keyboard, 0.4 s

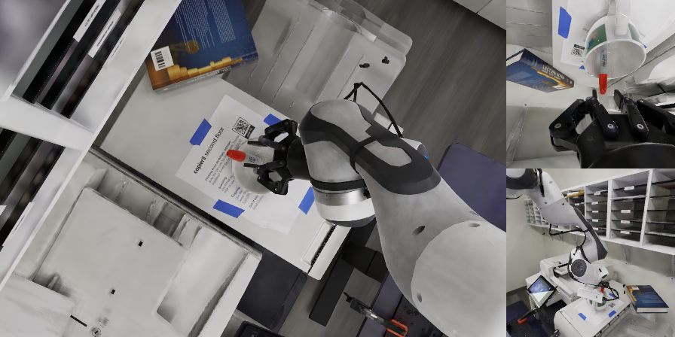R -10 967 87, -72 69 12, -16 0 -99, 39. Camera 1117, -1 100 6, 100 1 0

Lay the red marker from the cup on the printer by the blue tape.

> a17 f18 w3
